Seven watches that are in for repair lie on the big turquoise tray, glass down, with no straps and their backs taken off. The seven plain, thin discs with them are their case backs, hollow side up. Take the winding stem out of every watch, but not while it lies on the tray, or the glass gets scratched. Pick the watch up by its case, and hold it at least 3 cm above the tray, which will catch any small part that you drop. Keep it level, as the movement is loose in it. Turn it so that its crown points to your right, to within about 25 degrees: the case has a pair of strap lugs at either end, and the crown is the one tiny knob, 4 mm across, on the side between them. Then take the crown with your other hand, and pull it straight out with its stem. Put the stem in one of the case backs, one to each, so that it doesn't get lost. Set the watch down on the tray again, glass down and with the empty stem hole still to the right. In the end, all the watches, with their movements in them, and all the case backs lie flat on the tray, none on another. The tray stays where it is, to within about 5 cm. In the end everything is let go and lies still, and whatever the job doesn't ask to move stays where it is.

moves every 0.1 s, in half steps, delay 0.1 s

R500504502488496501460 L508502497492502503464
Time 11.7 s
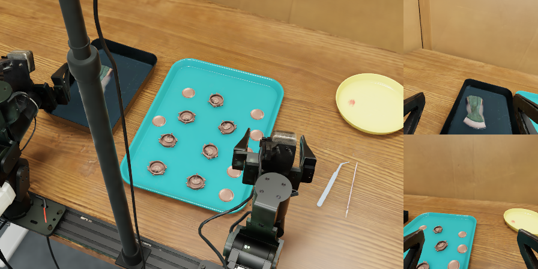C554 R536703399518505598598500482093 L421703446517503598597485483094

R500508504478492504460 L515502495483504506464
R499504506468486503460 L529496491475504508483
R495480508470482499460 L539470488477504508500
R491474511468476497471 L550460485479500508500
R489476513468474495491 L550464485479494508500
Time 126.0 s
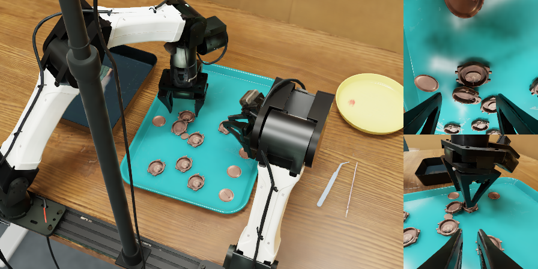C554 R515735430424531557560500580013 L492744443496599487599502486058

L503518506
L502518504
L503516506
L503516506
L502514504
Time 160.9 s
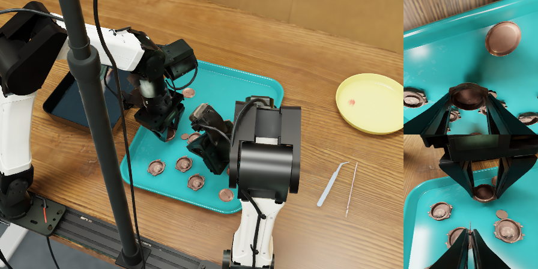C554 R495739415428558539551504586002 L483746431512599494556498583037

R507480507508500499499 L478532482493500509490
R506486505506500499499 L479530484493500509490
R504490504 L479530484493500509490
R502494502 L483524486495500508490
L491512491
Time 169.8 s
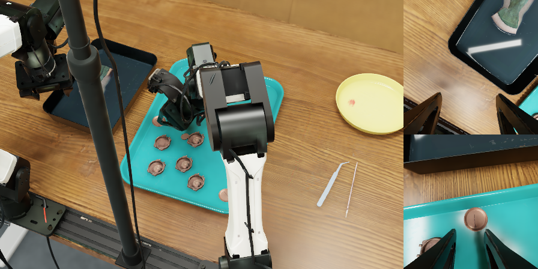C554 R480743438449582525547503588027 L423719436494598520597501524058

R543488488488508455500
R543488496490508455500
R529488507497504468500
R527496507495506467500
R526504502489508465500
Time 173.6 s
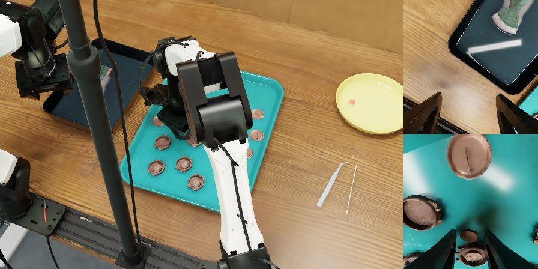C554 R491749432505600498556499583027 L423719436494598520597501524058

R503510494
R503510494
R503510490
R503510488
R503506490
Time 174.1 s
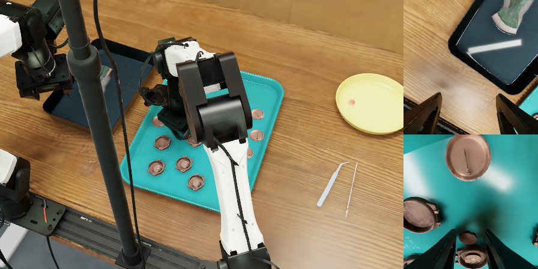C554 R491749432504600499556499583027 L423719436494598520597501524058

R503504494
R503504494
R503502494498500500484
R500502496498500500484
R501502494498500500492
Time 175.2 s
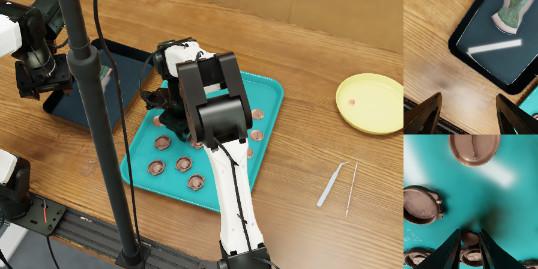C554 R493749429508600495556500583017 L423719436494598520597501524058

R466460521511500507500
R453468510511500507500
R449468505511500507500
R451470503509502507500
R459470504510504505500
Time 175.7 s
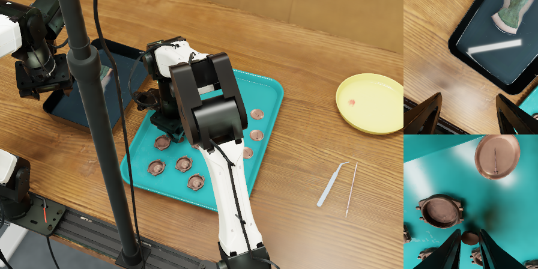C554 R488748428508600494554500584017 L423719436494598520597501524058

R465470505509504507500
R467470505509502507500
R469470507509502507500
R471472505507502507500
R468472503507500507500
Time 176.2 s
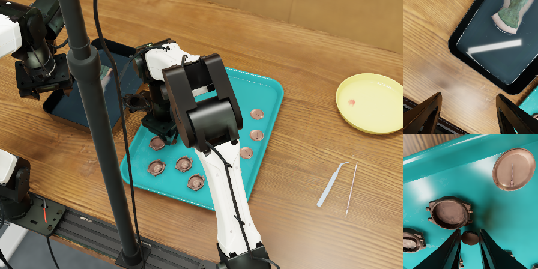C554 R484747426509599495556499583017 L423719436494598520597501524058

R464472503507500509500
R468474503507500509500
R471474505507500509500
R477474506505500511500
R479474508505500511500
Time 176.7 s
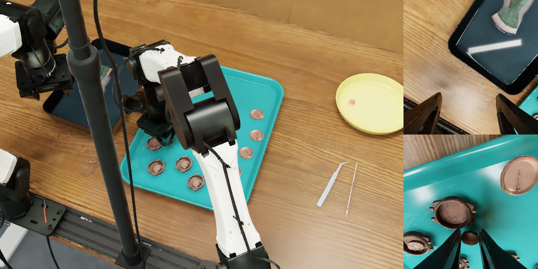C554 R482747426510599496556498583017 L423719436494598520597501524058

R479474508505500511500
R479474508505500511500
R479476508505500511500
R483476508507500509500
R493478513508500505500
R501484512506500501500
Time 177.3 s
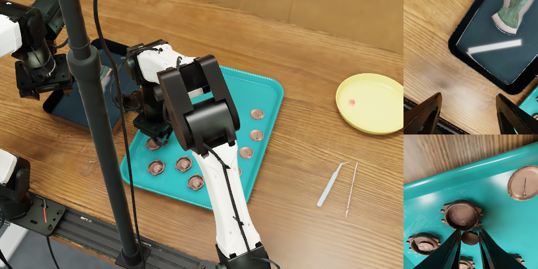C554 R479746425506600496556500583017 L423719436494598520597501524058

R503492510
R503496508
R503498506
R506502505
R506502503
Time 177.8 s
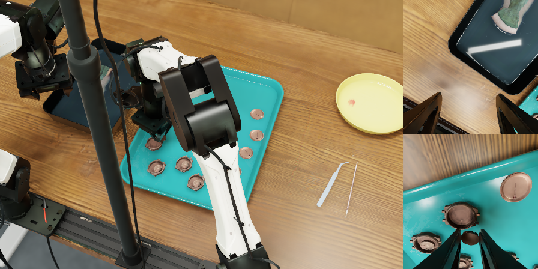C554 R478744426504600498556499583017 L423719436494598520597501524058

R506502503
R504504502
R504504500
R504504500
R504504500
R502504500
R502504498
hold
R502504498
R500504498
R500504498
R492504497
R486504497
R480508496
R476512494
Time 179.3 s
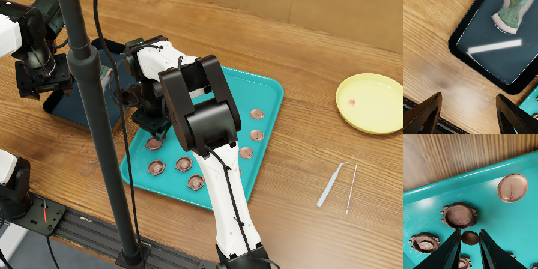C554 R478743427505600499556498583017 L423719436494598520597501524058

R481514492
R486520495
R488522497
R488524495
R488524497
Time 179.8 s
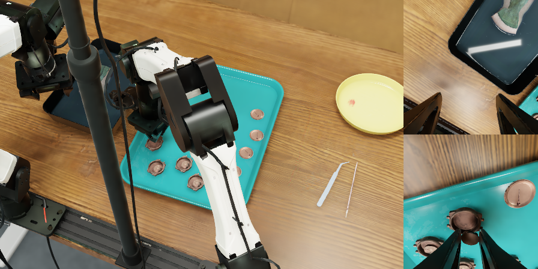C554 R476745426505600499555498583017 L423719436494598520597501524058

R490520497
R493518493
R493518493
R495516493
R495516493
R495516493
R497514494
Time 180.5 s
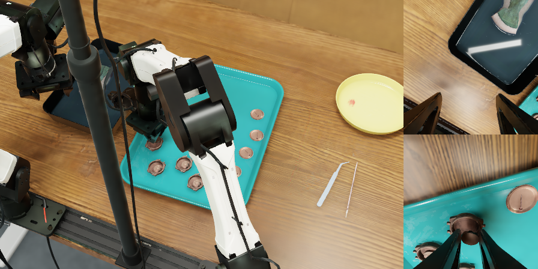C554 R475746426505600499555498583017 L423719436494598520597501524058

R499510494
R500504496
R500504496
R502504496
R502504496
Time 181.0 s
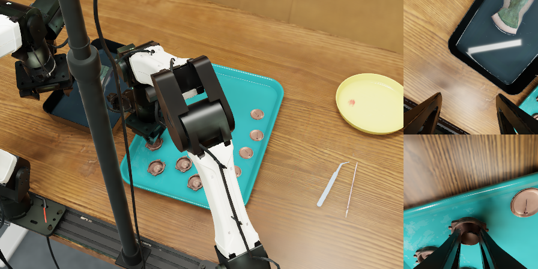C554 R475747426505600499556498583017 L423719436494598520597501524058

R502504496
R502504496
R502504496
R502504496
R502502496
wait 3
R500500500500500500514
R500500500500500500506
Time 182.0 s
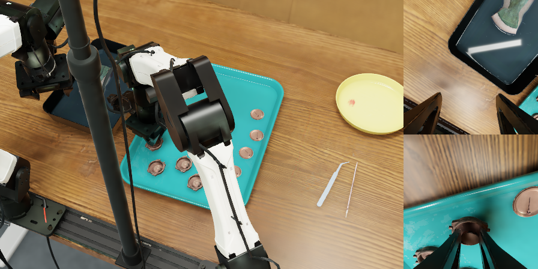C554 R475747426505600498556499583019 L423719436494598520597501524058

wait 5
R502496504
R500492504
R499482506
R497472506
R497458508
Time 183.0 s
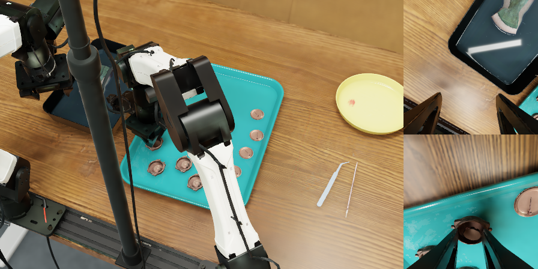C554 R475747425506600497556499583023 L423719436494598520597501524058

R493442515506500503500
R492428517508500505500
R490416517510500505500
R500414518513500511500
R508414519518498518500
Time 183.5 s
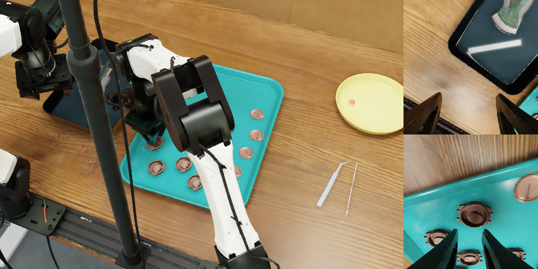C554 R476742424508599493556501583023 L423719436494598520597501524058

R529400513524496524500
R554392505524496526500
R574390499521494530500
R579394495519492530500
R577412491517490530500
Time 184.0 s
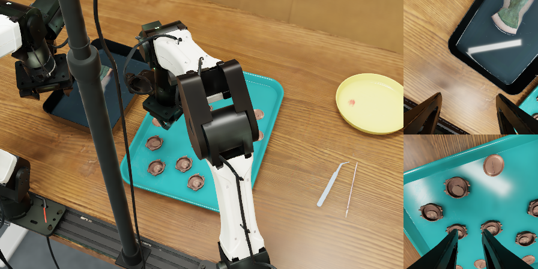C554 R487729425498600504557498582023 L423719436494598520597501524058

R565428490517488528500
R549442489516486526500
R537454491516486524500
R529460493516486524500
R523464492514488521500
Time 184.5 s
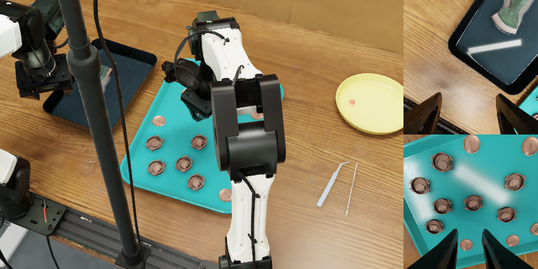C554 R502722424487599510556499583023 L423719436494598520597501524058

R517464494514490519500
R511464495514490517500
R507464495515492515500
R506464497515492515500
R506464497513494513500
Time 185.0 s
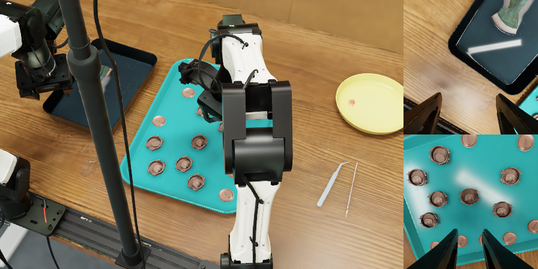C554 R508722424480597512554500584023 L423719436494598520597501524058

R506464497513494513500
R504464496513494513500
R500464498513496513500
R494464499513496511500
R490466499511496509500
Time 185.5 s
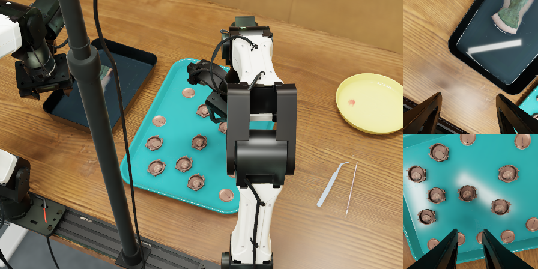C554 R510722423476596514553501585023 L423719436494598520597501524058

R490466499511496509500
R492466499511498507500
R492466499509498507500
R494470499507498507500
R496484500504498504500
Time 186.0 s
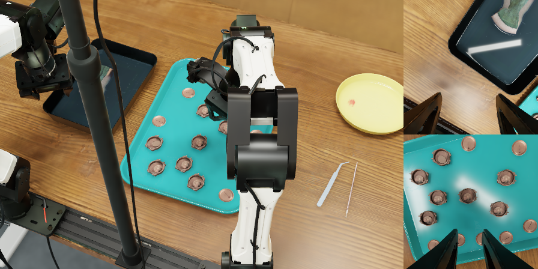C554 R510719423474595517552499585023 L423719436494598520597501524058

R498492500
R500494500
R500494502
R502494502
R502494504
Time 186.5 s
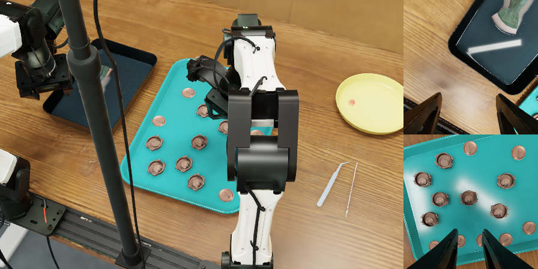C554 R509718423472594517552499586023 L423719436494598520597501524058

R502494504
R502494504
R502494504
R502496504
R500498504
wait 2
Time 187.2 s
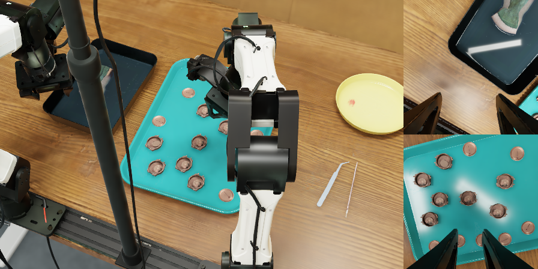C554 R509718423472594518552499586023 L423719436494598520597501524058

hold
hold
hold
hold
hold
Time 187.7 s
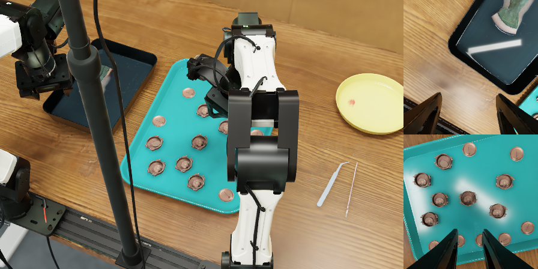C554 R509718423472594518552499586023 L423719436494598520597501524058

hold
hold
hold
hold
hold
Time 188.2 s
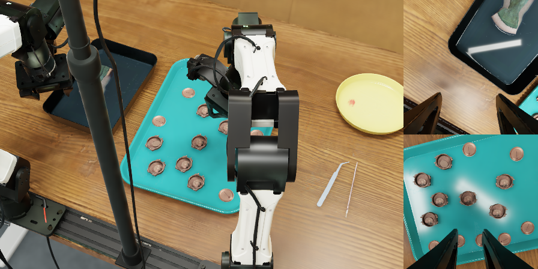C554 R509718423472594518552499586023 L423719436494598520597501524058

done
